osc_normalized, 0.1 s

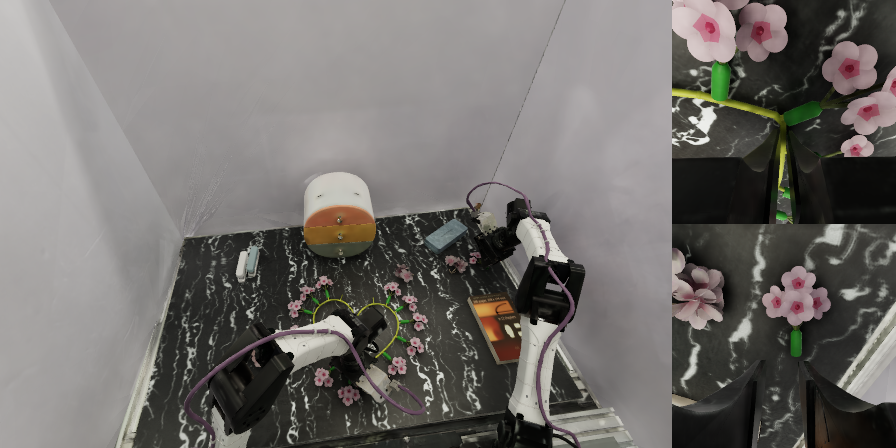R 507 -464 44, 37 19 -91, 44 -90 -1, 28. L 222 29 15, -9 -10 -99, -68 74 -1, 5. Camera -93 58 892, 69 -4 -72, -8 -100 -3

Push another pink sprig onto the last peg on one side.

[-0.002, 0.003, -0.001, 0.000, 0.000, 0.000, 0.35, 0.000, 0.000, 0.000, 0.000, 0.000, 0.000, 1.00]
